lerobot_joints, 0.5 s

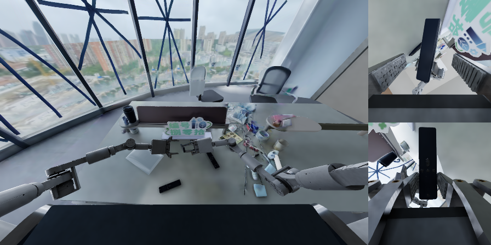R joints -76 93 83 -68 90 65 34, 483 -11 153, 7 93 -36, -66 -23 -72, 36. L joints 56 81 -43 -73 -104 24 -72, 498 39 147, 23 -89 -38, 82 -3 57, 81. Torso joints 200. Base. Camera 58 -2 811, 73 0 -68, 0 -100 0
{"right_j1.pos": -75.7, "right_j2.pos": 92.7, "right_j3.pos": 83.0, "right_j4.pos": -68.1, "right_j5.pos": 90.2, "right_j6.pos": 65.0, "right_j7.pos": 33.8, "right_grip.pos": 44, "left_j1.pos": 56.0, "left_j2.pos": 81.1, "left_j3.pos": -43.4, "left_j4.pos": -73.2, "left_j5.pos": -104.2, "left_j6.pos": 23.6, "left_j7.pos": -72.1, "left_grip.pos": 100, "t1.pos": 199.7, "forward.pos": 0.0, "left.pos": 0.0, "turn_left.pos": 0.0}

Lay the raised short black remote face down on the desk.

{"right_j1.pos": -79.3, "right_j2.pos": 94.4, "right_j3.pos": 84.6, "right_j4.pos": -70.1, "right_j5.pos": 92.7, "right_j6.pos": 63.9, "right_j7.pos": 38.2, "right_grip.pos": 0, "left_j1.pos": 55.7, "left_j2.pos": 81.6, "left_j3.pos": -43.2, "left_j4.pos": -72.5, "left_j5.pos": -104.1, "left_j6.pos": 23.4, "left_j7.pos": -71.9, "left_grip.pos": 100, "t1.pos": 199.7, "forward.pos": 0.0, "left.pos": 0.0, "turn_left.pos": 0.0}
